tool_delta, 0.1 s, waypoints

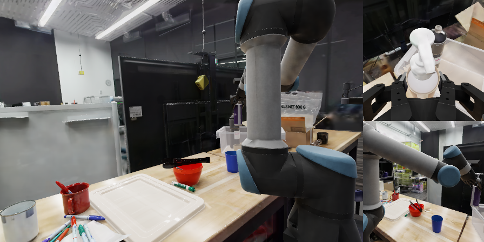R 349 31 1091, -5 69 72, 100 0 7, 45. Camera 361, 0 10 99, 100 4 0

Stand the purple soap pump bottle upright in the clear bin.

R514514494501501498460
